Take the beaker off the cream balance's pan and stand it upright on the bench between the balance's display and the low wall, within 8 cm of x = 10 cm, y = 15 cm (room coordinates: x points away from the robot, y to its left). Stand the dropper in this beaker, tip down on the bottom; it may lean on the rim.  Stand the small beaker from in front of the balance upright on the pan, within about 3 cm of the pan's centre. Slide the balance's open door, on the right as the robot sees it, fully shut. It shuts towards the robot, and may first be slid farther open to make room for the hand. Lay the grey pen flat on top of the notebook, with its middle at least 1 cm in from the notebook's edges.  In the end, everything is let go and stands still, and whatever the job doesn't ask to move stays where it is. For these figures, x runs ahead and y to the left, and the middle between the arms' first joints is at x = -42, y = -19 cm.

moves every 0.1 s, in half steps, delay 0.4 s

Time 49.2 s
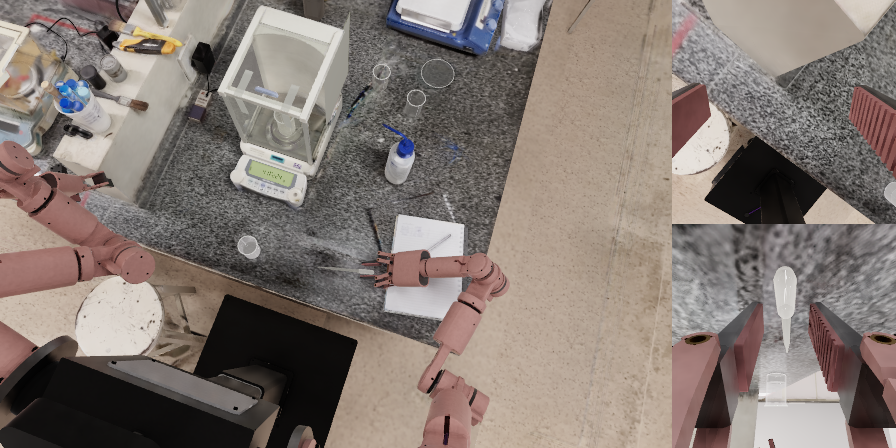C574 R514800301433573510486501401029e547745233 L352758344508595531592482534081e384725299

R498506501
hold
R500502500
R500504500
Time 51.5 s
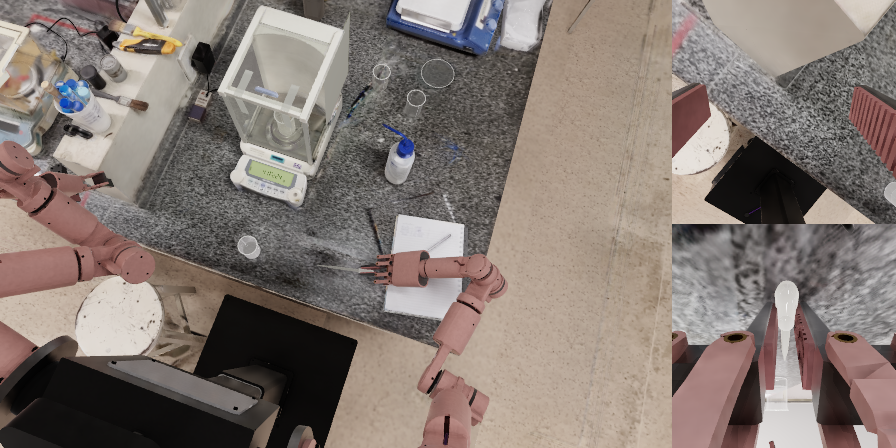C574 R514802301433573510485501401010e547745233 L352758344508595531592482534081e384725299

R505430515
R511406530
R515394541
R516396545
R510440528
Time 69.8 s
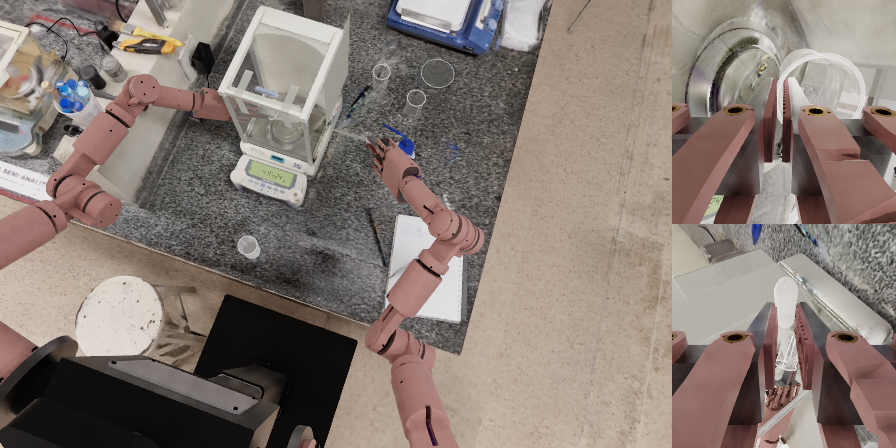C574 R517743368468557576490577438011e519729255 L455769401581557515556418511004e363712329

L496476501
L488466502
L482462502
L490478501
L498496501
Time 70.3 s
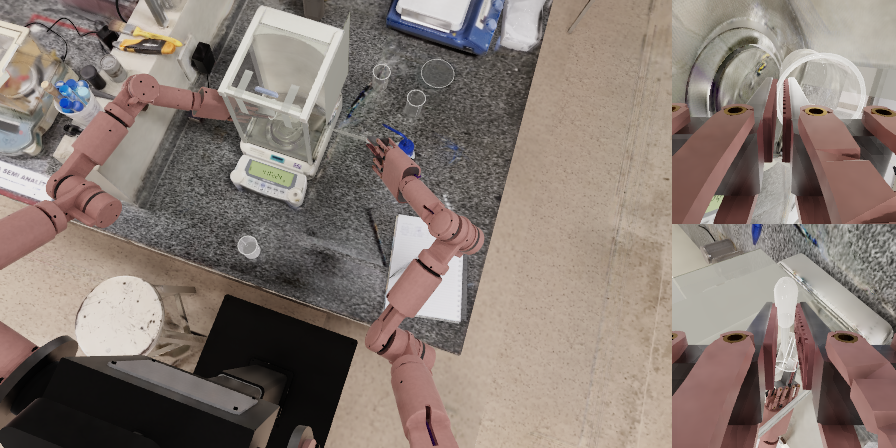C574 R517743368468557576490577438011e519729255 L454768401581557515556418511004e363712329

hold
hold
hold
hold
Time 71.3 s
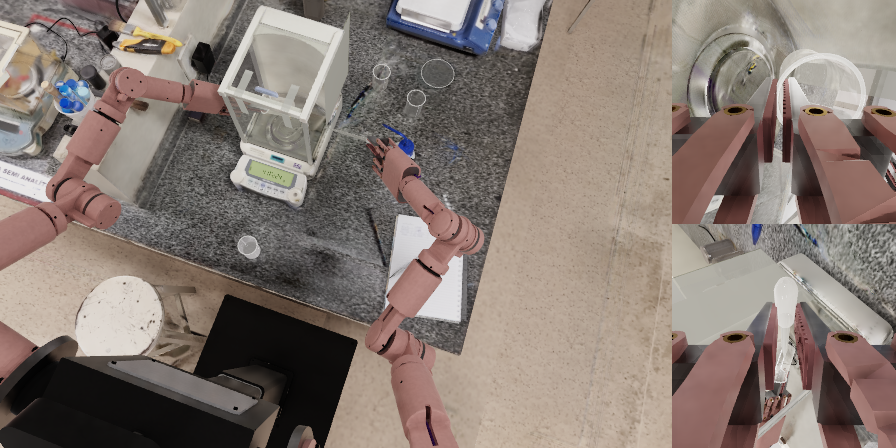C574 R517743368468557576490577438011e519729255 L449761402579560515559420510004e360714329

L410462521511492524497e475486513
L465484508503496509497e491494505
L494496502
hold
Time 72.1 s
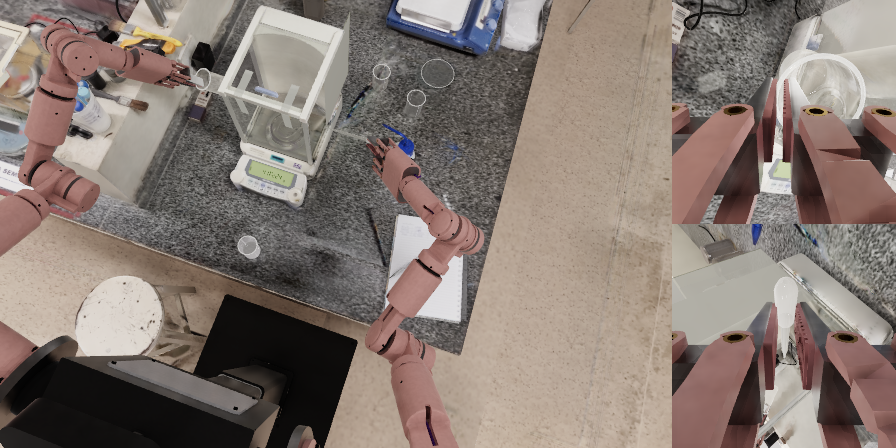C574 R517743368468557576490577438011e519729255 L412747411551582526584447504004e350709335

L494562441496518525497e490522495
L490586412495526534497e487528492
L481604392493530541497e486534490
L471612377490534544497e485534488
L464606375489534542497e488530489
L460592387489530536497e490528489
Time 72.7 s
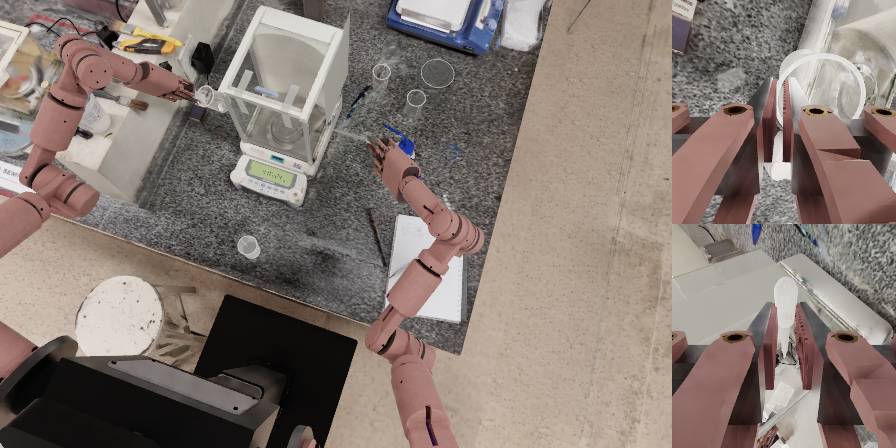C574 R517743368468557576490577438011e519729255 L411756401541589520591459496004e349711334

L464570409491524529497e492522490
L476542443494516519497e498512494
L490516478496506506497e499506498
L499502496
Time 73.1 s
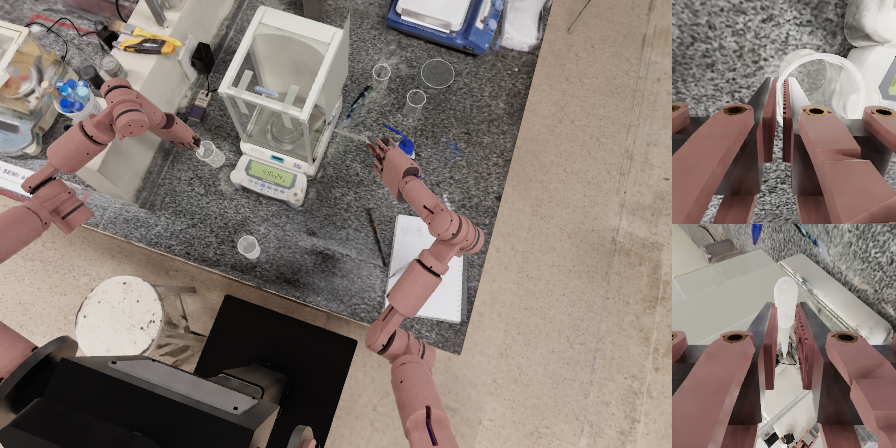C574 R517743368468557576490577438011e519729255 L405778376515599507596487475004e346718332

hold
hold
hold
L502502499
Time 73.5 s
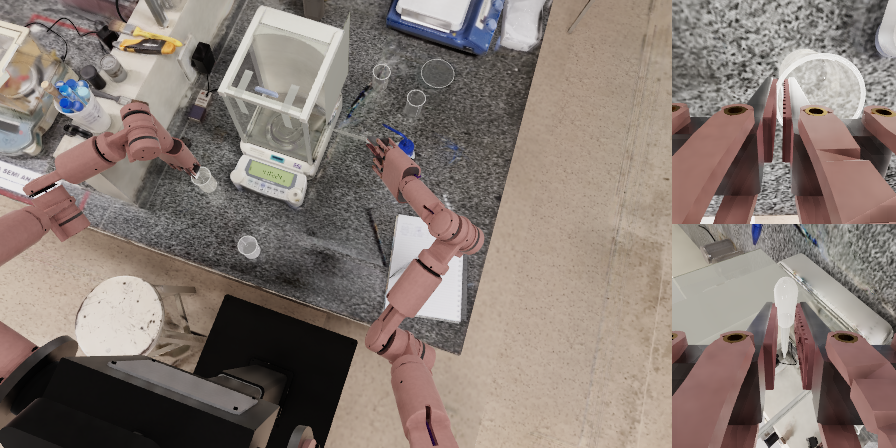C574 R517743368468557576490577438011e519729255 L400786365505600502594496467004e345721331

L502504499
L500506500
L500506500
L500504500
L500504500
L500506500
L500506500
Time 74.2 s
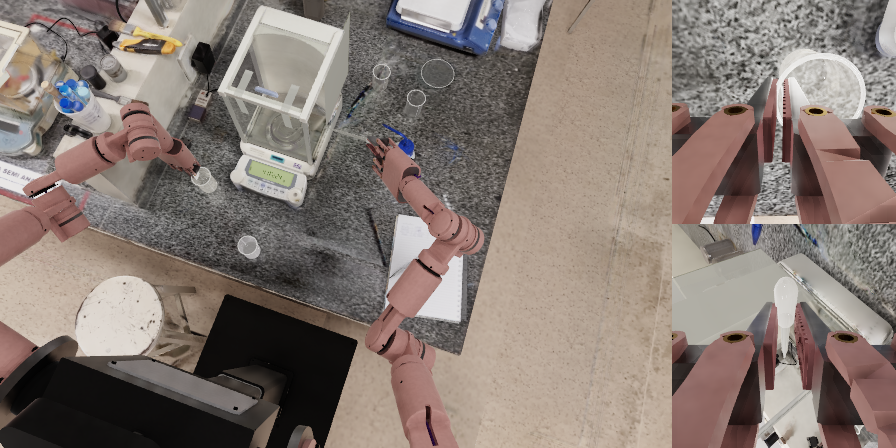C574 R517743368468557576490577438011e519729255 L400786365505600501594496466004e345721331

L500506500
L500504500
L500504500
L500506500
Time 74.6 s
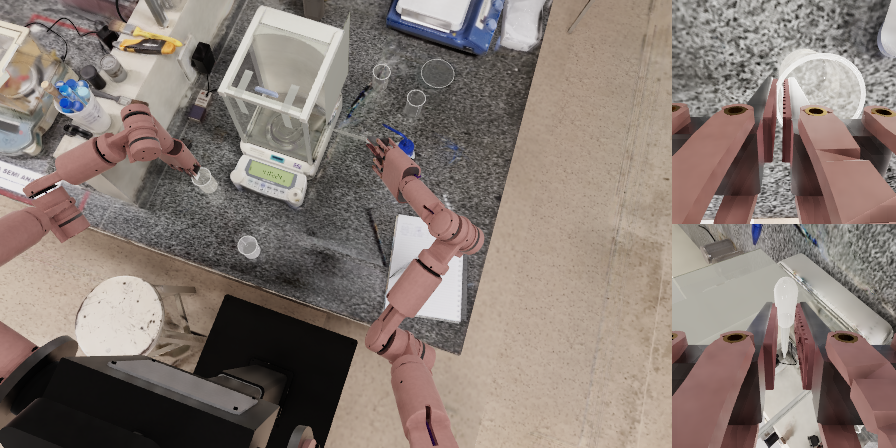C574 R517743368468557576490577438011e519729255 L400787365505600501594496467004e345721331

L500506500
L500506500
L502504499
L500500500
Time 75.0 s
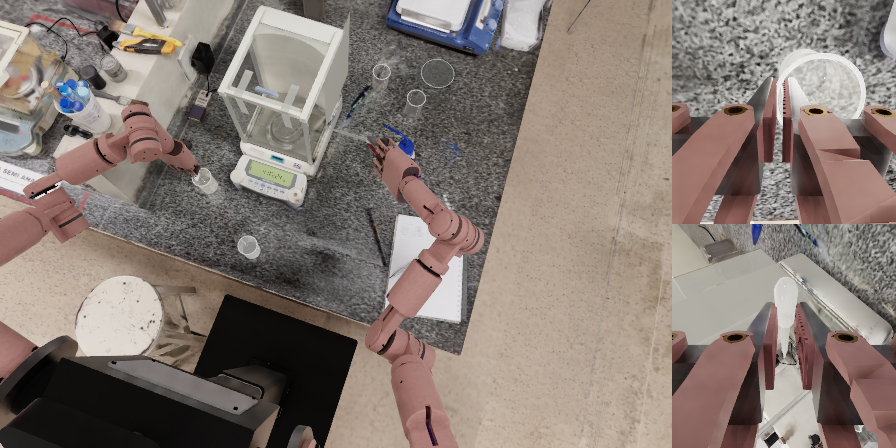C574 R517743368468557576490577438011e519729255 L400788365505600501594496467004e345722330

L500500500
hold
L500498500
hold
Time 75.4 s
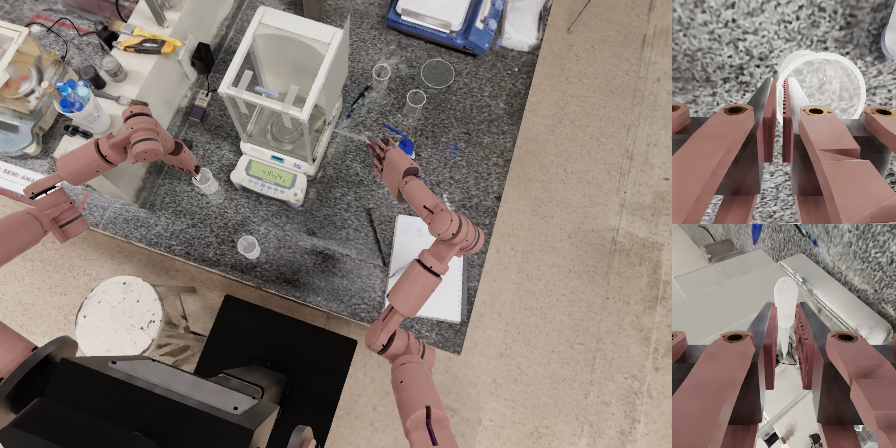C574 R517743368468557576490577438011e519729255 L400789366505600502594496466004e345722330

hold
L502498499500500500540
L500498500500500500540
L500500500500500500538
L500500500500500500519
L500498500500500500507
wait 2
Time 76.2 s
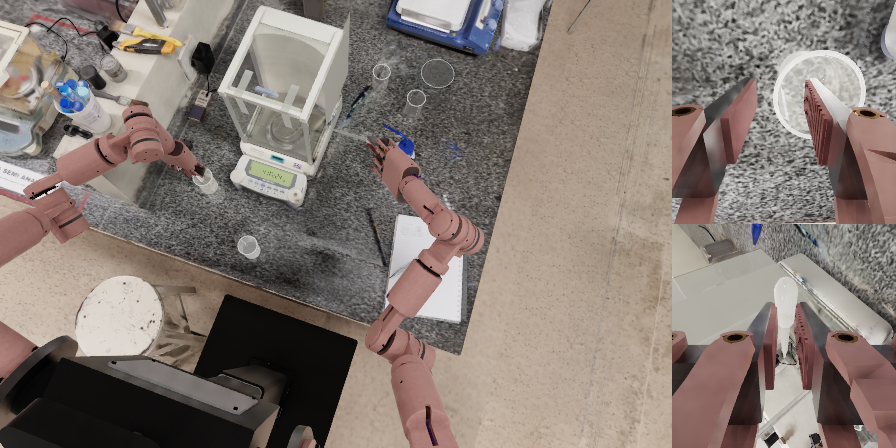C574 R517743368468557576490577438011e519729255 L400789366505600502594496466037e345722330

hold
L500476500
L500450500
L503426501502500499491
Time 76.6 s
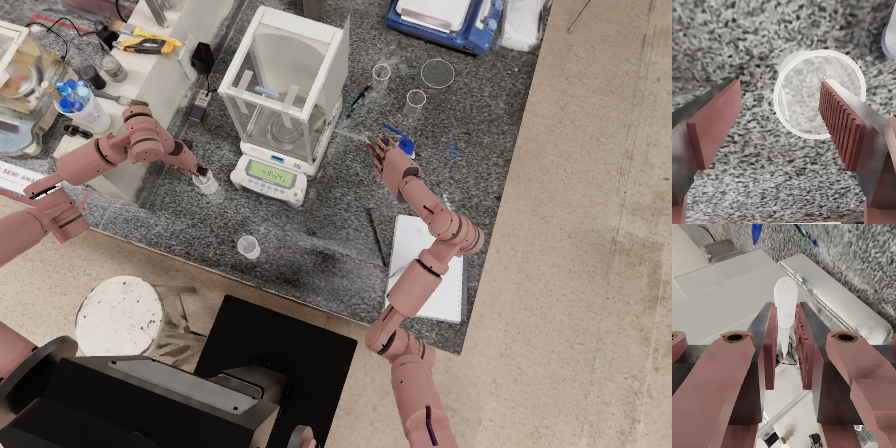C574 R517743368468557576490577438011e519729255 L400789366505600502594496466050e345722330

L503410501502500499491
L519410476499500498483
L537418449499500498489
L527454467502502499494
L509488495
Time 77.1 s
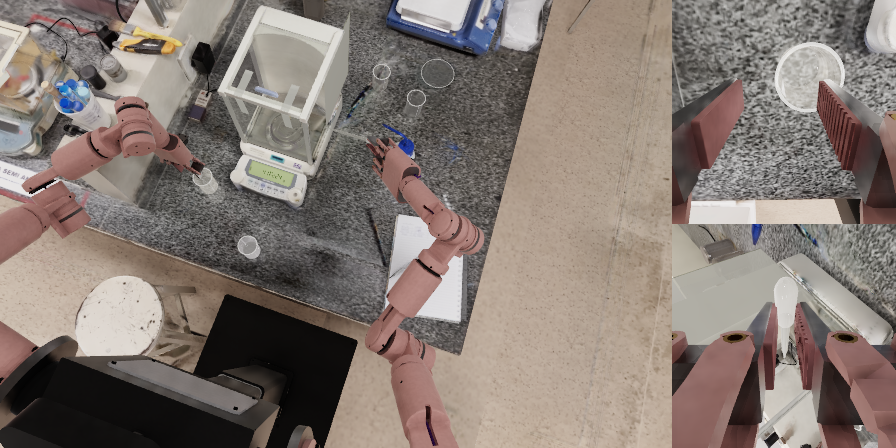C574 R517743368468557576490577438011e519729255 L400777365504600501594497466045e347718332

hold
hold
hold
L505510502503502497500e497508497
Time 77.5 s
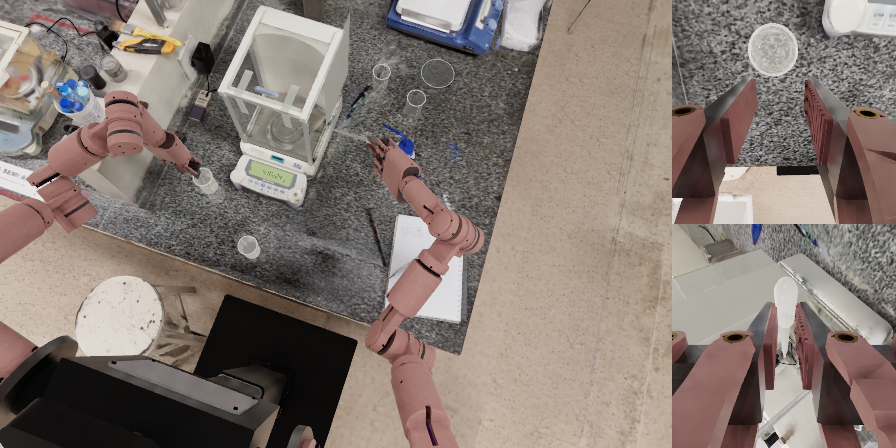C574 R517743368468557576490577438011e519729255 L405764358505600501594495466031e352714334

L520534502510508492500e488534485
L538558495519516487500e479560471
L553566483524522479500e469578456
L568560463525526470500e460590442
L570544446522526467500e456586435
L561524438518524468500e458572434
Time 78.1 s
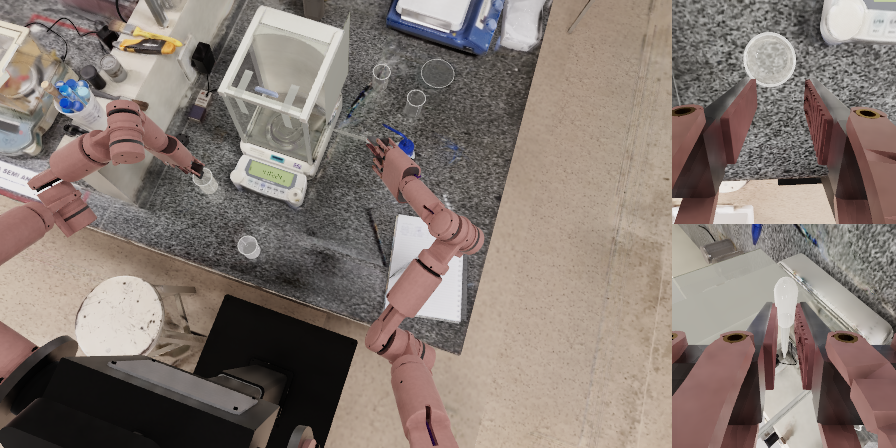C574 R517743368468557576490577438011e519729255 L408769359509599507592494462031e349719331

L547504441513518472500e465554444
L528498458507510483500e479532465
L509498484502504493500e493510487
L501500496
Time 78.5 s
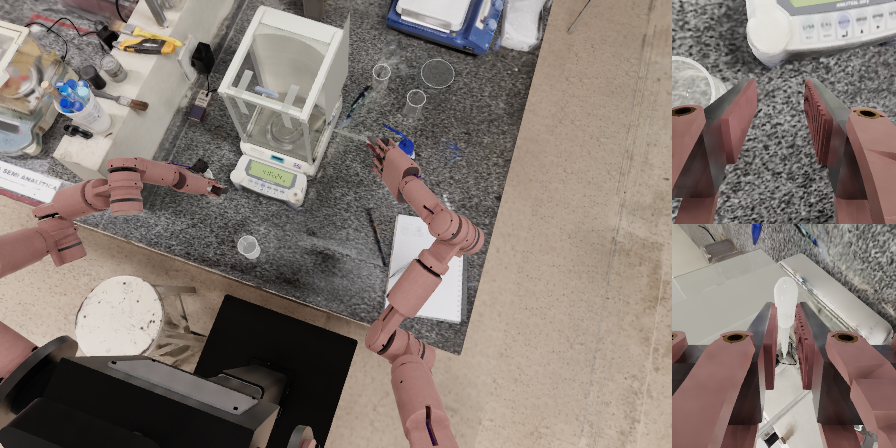C574 R517743368468557576490577438011e519729255 L423778352535591522581483443031e342735320

L500500500
hold
hold
L501504497502502499500e496504495
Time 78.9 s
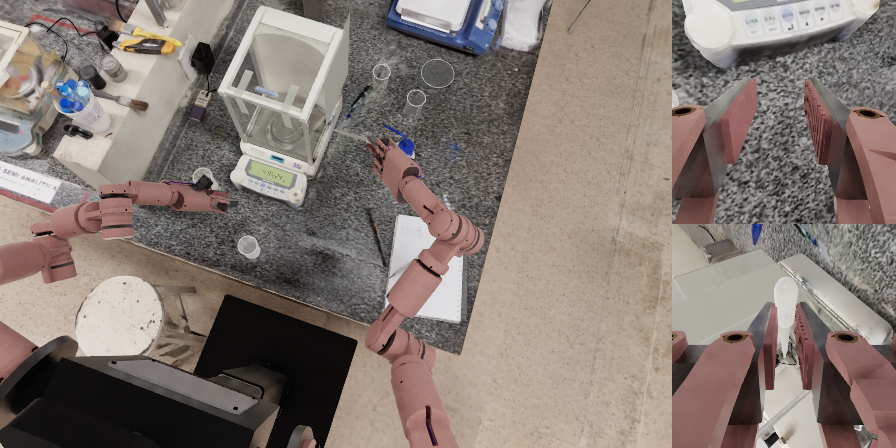C574 R517743368468557576490577438011e519729255 L428778345546586523574477437031e337742313

L507516489509510497500e484516478
L514526474518520491500e465532455
L515530459523526488500e452540436
L514524444527530486500e440540421
L513512434531532485500e438534414
L511500424531530485500e436528410
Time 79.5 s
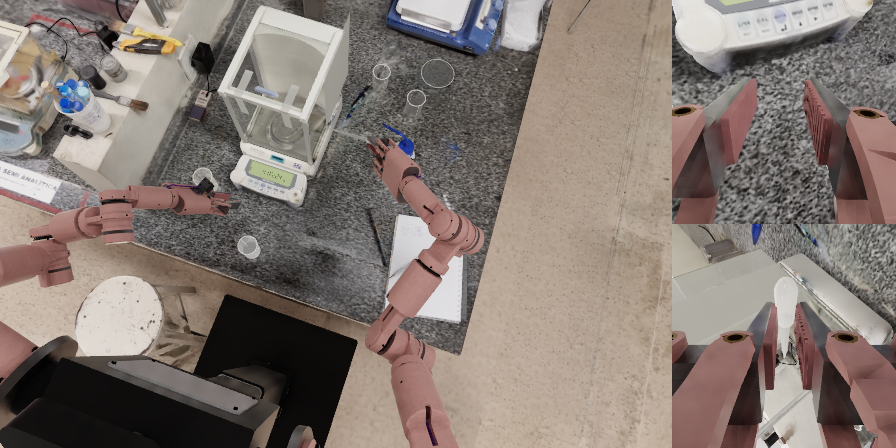C574 R517743368468557576490577438011e519729255 L430779343550583525570479432031e334744309

L506492428527526486500e446518419
L503488442521520488500e455510433
L499492462511510494500e476504462
L498496484e491502486
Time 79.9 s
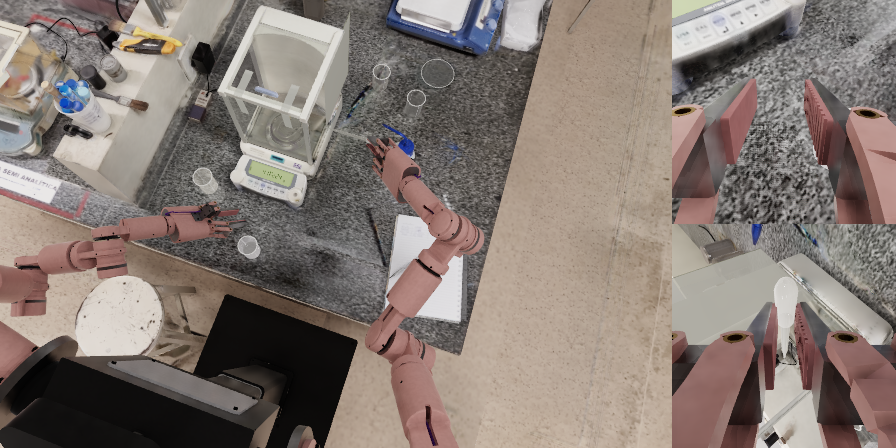C574 R517743368468557576490577438011e519729255 L434782332565569530550490414031e323752293

L499498498
hold
hold
hold
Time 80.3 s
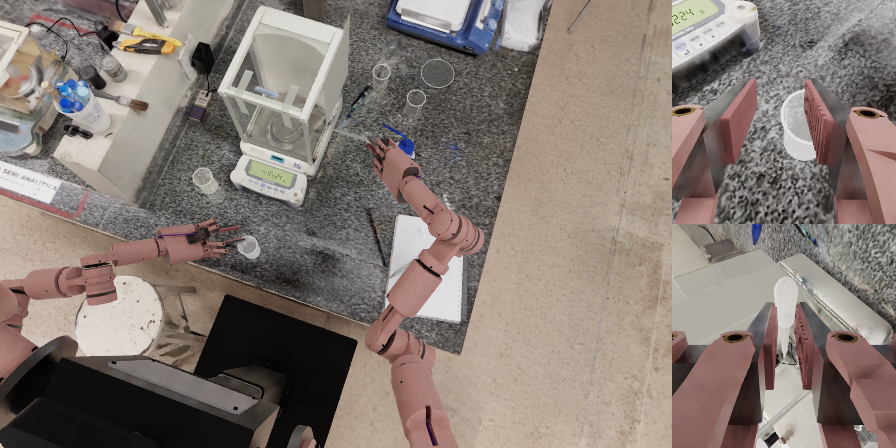C574 R517743368468557576490577438011e519729255 L435779322574560530539499408031e315754282

L505512502
L510524503
L510526503
L507524502
L503526501e503504478
L503528501e502504476
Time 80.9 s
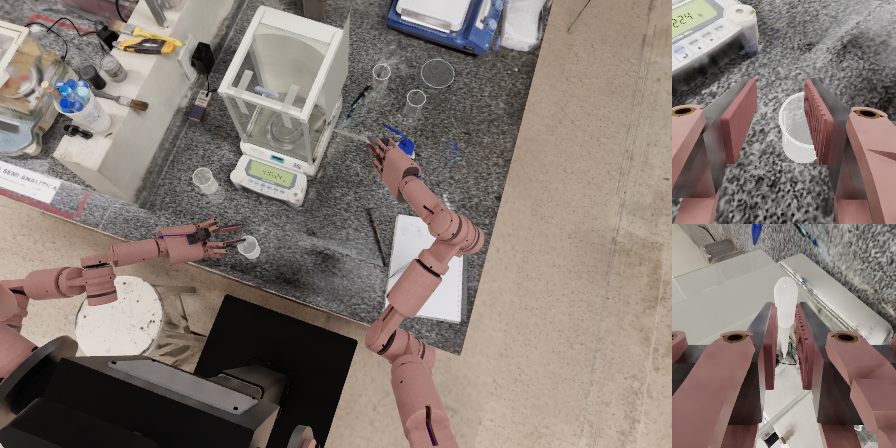C574 R517743368468557576490577438011e519729255 L436780322574560530538499408031e315754281

L503522501
L500510500500500500470
L500502500500500500470
L500500500500500500482
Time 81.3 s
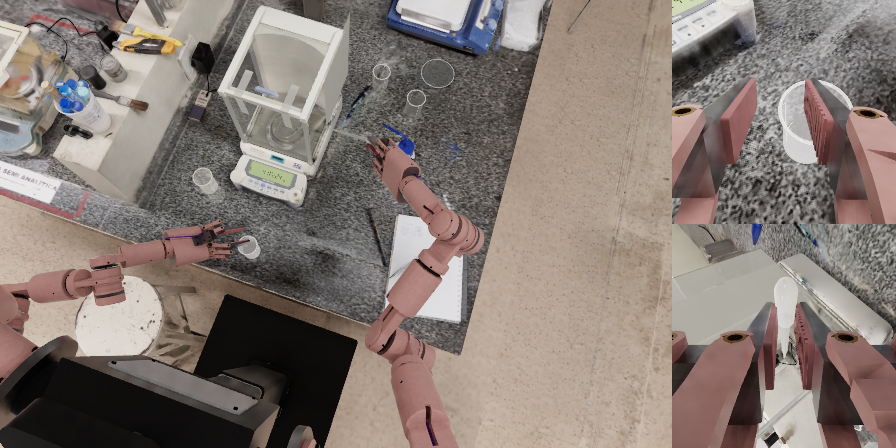C574 R517743368468557576490577438011e519729255 L437785323574560530538500408031e315754279

hold
hold
hold
L500480500
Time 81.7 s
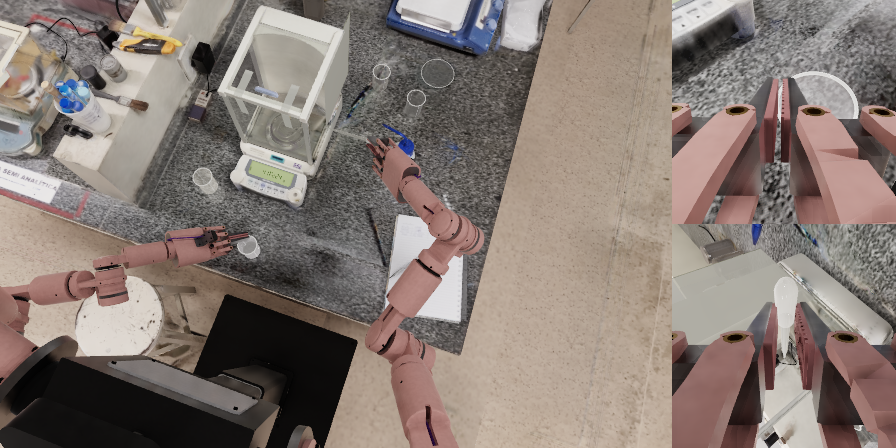C574 R517743368468557576490577438011e519729255 L437787323574560530538499408003e315754278

L501460502
L488436519
L473422537
L469420543e498484554
L467418546e498480560
L469416545
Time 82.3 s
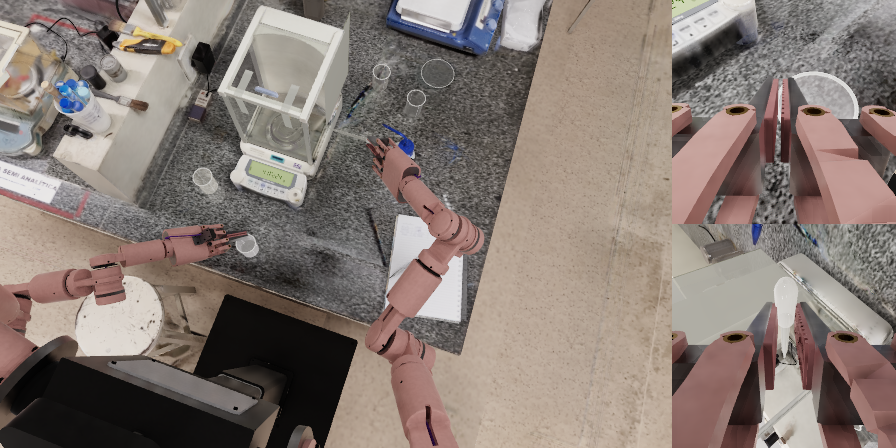C574 R517743368468557576490577438011e519729255 L436782323574560530538499408003e316754280

L469416545
L482450528
L497486510
hold
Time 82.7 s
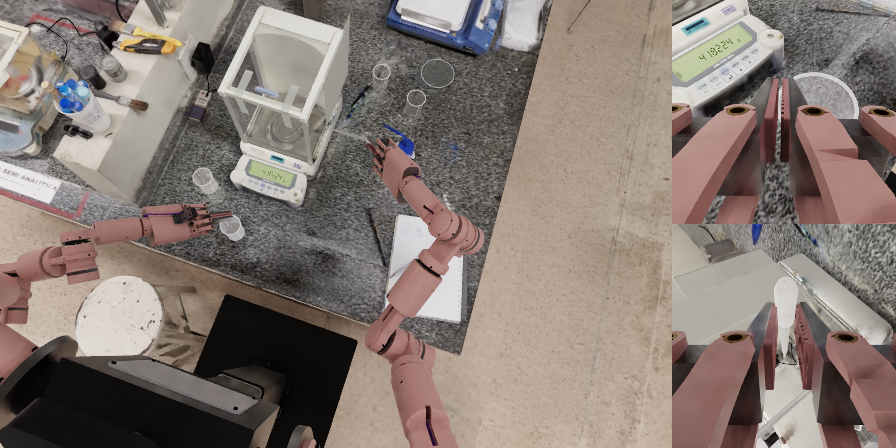C574 R517743368468557576490577438011e519729255 L429765332574561530538499408002e315751292

hold
hold
L501504508503500503499e505498507
L504516535508500512499e517492524
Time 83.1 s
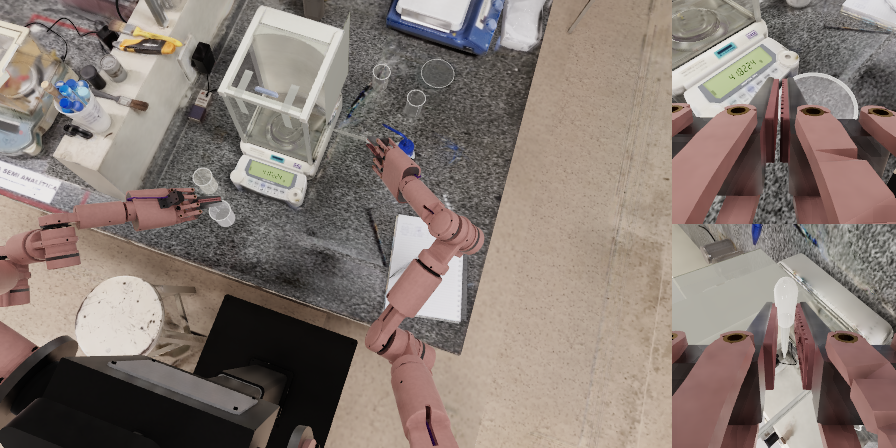C574 R517743368468557576490577438011e519729255 L426756337574560530538500408002e315747301

L506524570516500522499e535482545
L502522601523498530499e549472561
L497510628527496535499e559460570
L488496646527492539499e565448577
L480474653524490538499e567436576
L473454645520488533499e563430569
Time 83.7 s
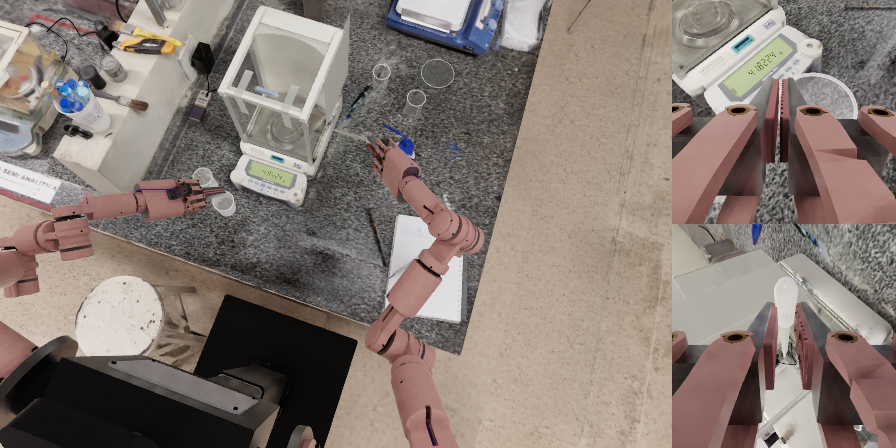C574 R517743368468557576490577438011e519729255 L426761347566566536537513408002e320744308

L468442630514486529499e557428558
L471440604511488524499e548434547
L475448573506490517499e537446533
L484466540503494509499e521468518
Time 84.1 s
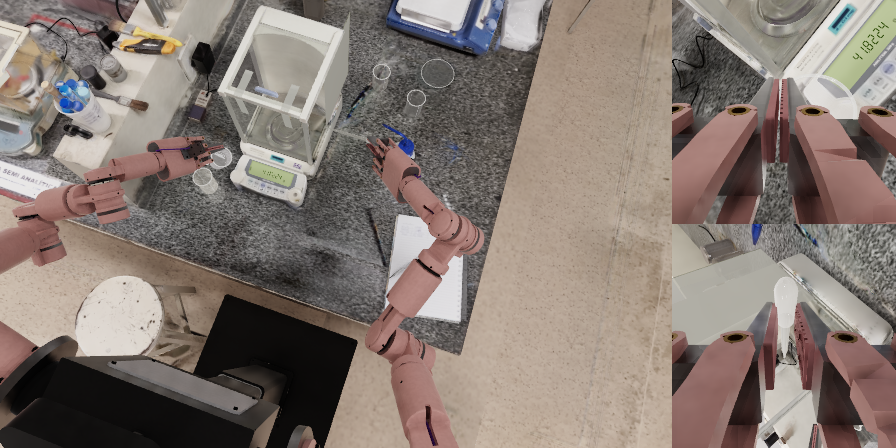C574 R517743368468557576490577438011e519729255 L423760378543574552535540415002e333733323

L496486514e506488506
L501498504
hold
hold
